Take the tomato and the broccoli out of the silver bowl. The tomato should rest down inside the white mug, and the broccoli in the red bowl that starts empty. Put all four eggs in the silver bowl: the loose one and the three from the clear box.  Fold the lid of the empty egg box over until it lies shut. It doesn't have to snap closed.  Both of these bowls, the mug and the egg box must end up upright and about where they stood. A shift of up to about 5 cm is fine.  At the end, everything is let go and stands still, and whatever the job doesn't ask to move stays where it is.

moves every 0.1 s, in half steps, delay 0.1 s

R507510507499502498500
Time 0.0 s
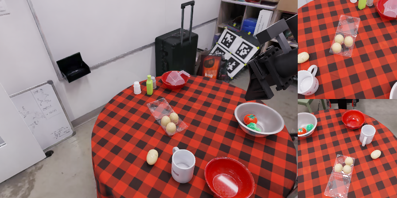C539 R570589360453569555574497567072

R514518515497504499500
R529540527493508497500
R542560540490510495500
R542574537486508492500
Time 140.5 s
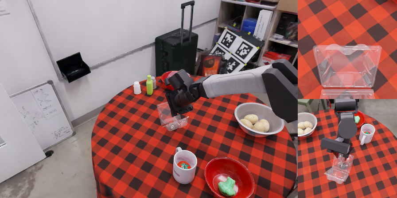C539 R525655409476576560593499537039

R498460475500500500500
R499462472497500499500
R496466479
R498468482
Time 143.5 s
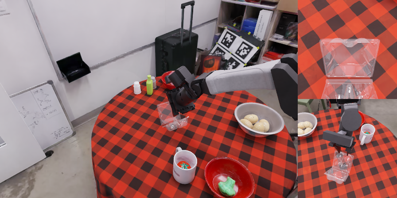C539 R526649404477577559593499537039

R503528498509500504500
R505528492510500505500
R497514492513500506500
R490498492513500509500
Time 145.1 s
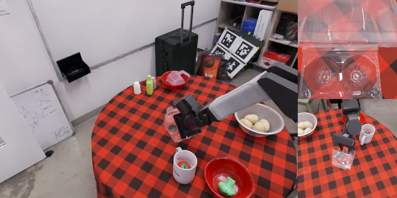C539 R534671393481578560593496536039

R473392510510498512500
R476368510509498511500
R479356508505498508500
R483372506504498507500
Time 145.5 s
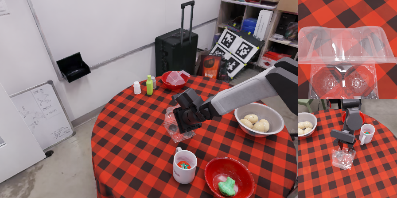C539 R532662395478575562593497536039

R484388505503498505500
R489420502
R493444497
R493454497
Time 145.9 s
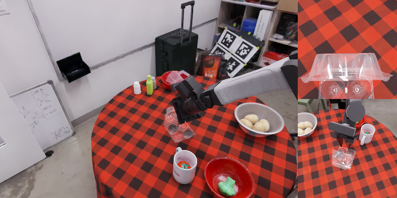C539 R531652396477575563593498536039

R492454498
R489452502504498507500
R486450504504498507500
R486452504504498507500
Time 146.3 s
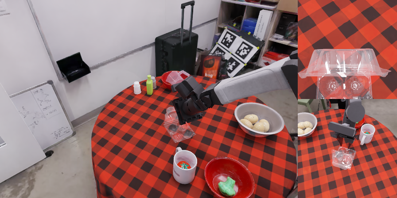C539 R532651395479576562593497536039

R486460504504498507500
R489476502503500505500
R495496496
R497510495
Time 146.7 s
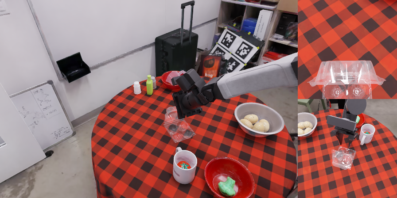C539 R530644396476573564593499536039

R498512494
R500512496
R501512497
R502512499
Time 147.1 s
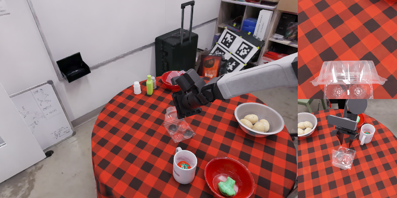C539 R529644396476573564593499536039

R503510498
R503512498
R503510498
R502510499
R502510499
R502510499
R502510499
R502510499
R502508499
R502508499
R499498503499498498495
R498488508499498498495
R492466524499498498490
R487448539500496500490
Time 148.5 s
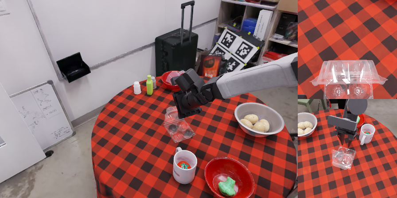C539 R529644396476574563593499536031

R485454552500496500490
R486468553498496497492
R499504550496496493490
R511530543494496490493
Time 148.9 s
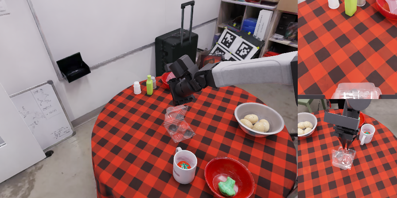C539 R522634404473570566593502536008

R519548526491496489506
R516552518492496491500
R513544513494496494507
R507532512
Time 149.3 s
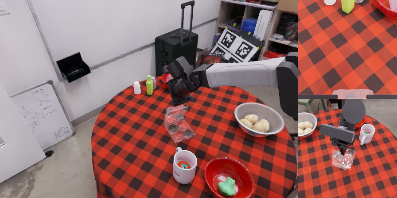C539 R522641408476573564593499536003

R506518513
R505508516
R507504512
R509504506
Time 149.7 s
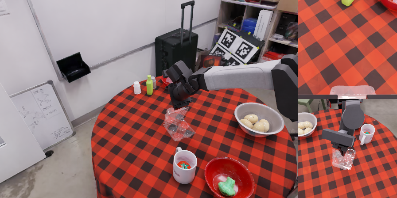C539 R523644408476575562593499537003

R515510493
R519514478
R524510466
R516482469509498506500
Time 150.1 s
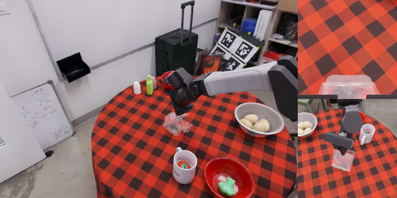C539 R527653403480578559593496537003

R499456479515498516500
R489452483519498519500
R489470483518500517500
R492482484517500515500
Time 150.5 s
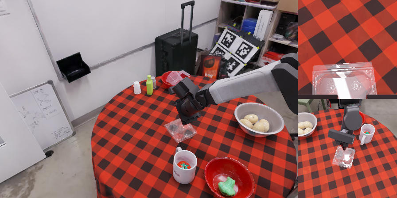C539 R532657396480580557592495538003

R491486489517502515500
R492488495517502515500
R492500495513502513500
R495510492509502511500
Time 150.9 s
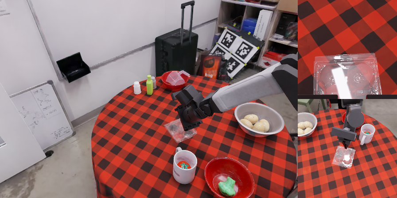C539 R532660393478577560592496538003

R495522489505502508500
R499536484503500505500
R500544486
R503552486
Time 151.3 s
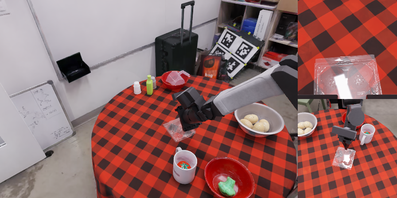C539 R531660394476573564593499537003

R501554494
R503554501493498497500
R502552506492498495500
R505552508491498494500
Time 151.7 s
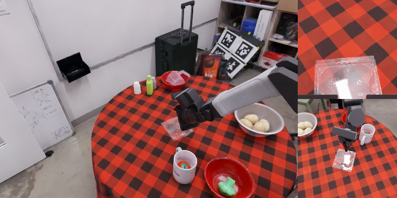C539 R528660396474570567593500536003

R512552504490498492500
R518552495489498490500
R521552492486496490500
R523550495486496490500
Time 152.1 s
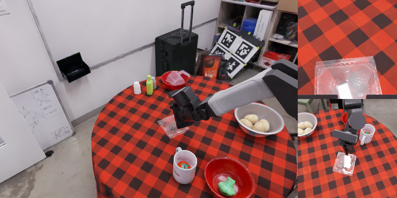C539 R525660399473568568593501536003

R524550497485496488500
R524546497486496490500
R527544497488498489500
R528542496488498489500
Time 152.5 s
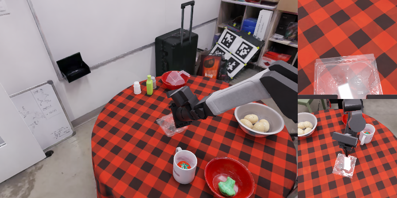C539 R524661400472569567593502537003

R528542496488498489500
R529542494488498489500
R531542492488498489500
R531540492489498490500
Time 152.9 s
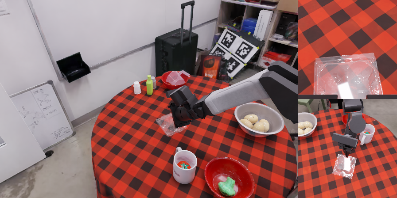C539 R523661401473569567593501537003

R531540492489498490500
R531540492491498489500
R530540491491498489500
R531538492491498489500
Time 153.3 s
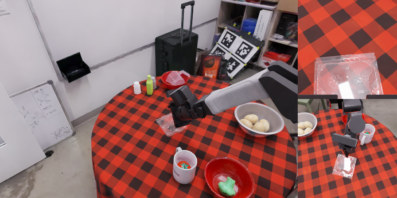C539 R523661401472570566593502537003

R531532490491498489500
R531526490491498489500
R533500484491498489500
R535476480491498489500
R541438467491498489540
R541398460495498492540
R529354463502498499540
R505358485507498507537
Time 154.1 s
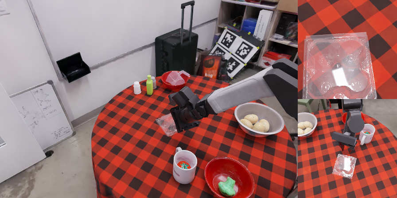C539 R530661394479577560593497537044

R502358485511500510524
R506394480507500507508
R512420471
R509440477
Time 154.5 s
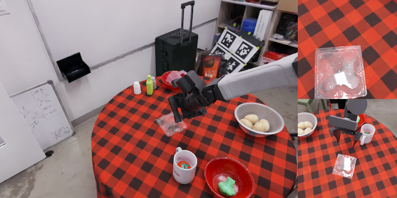C539 R531645393476575561593499538075

R504452483
R501456490505500504500
R499456491506500506500
R498454494506500506500
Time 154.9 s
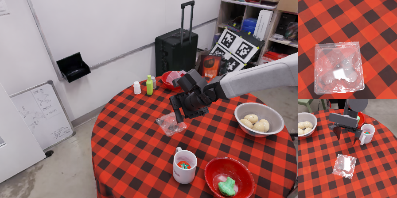C539 R532644392477577560593497538075

R497454495507500507500
R492454498509502506500
R492460503507502507500
R494476506505502504500
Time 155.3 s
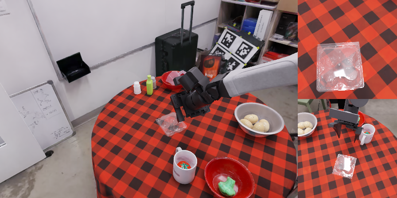C539 R532640390476576561592499538075

R502494506
R503504505
R503504505
R503504505
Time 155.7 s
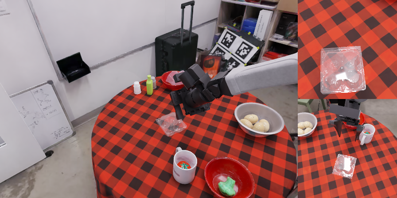C539 R531638390475574562592499538075

R502504503
R502504503
R499504503
R501504502
R499504503
R499504503
R499504503
R499504503
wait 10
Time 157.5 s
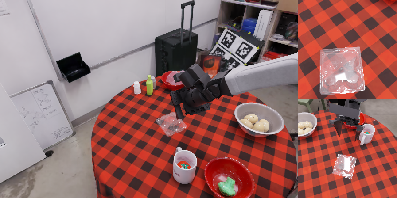C539 R531638391475574563593499538075

hold
hold
hold
hold
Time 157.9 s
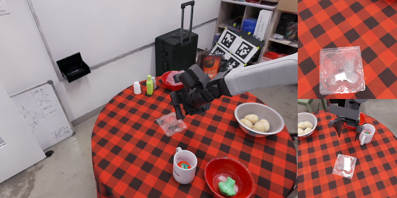C539 R531638391476574562593499538075

done
